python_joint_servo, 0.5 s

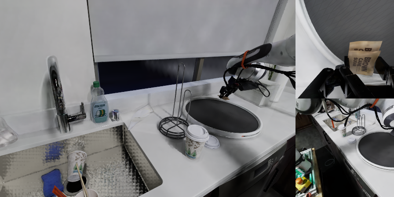R joints -14 51 -12 -71 27 140 -38, 786 -298 84, 37 1 -93, 0 100 1, 46. Camera 135 556 462, 84 -36 -41, -37 -93 4
arm.servo_j([-0.248, 0.883, -0.204, -1.232, 0.463, 2.438, -0.659])
arm.gripper.move(0.046)

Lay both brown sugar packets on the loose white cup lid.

arm.servo_j([-0.245, 0.894, -0.209, -1.213, 0.463, 2.433, -0.657])
arm.gripper.move(0.032)
